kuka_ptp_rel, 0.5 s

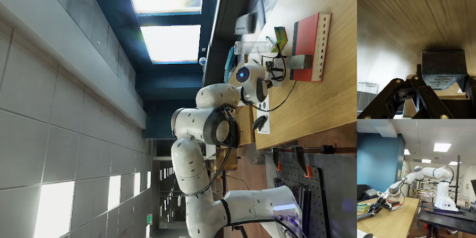R joints -35 79 46 -108 -15 180 -78, 623 254 20, 25 66 -71, -94 34 0, 50. Camera 208 -823 499, 16 99 5, 0 5 -100

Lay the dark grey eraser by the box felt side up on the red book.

PTP_REL {A1 4.13, A2 -23.37, A3 -4.04, A4 -5.65, A5 2.32, A6 -10.99, A7 13.15}
GRIP(10.5)
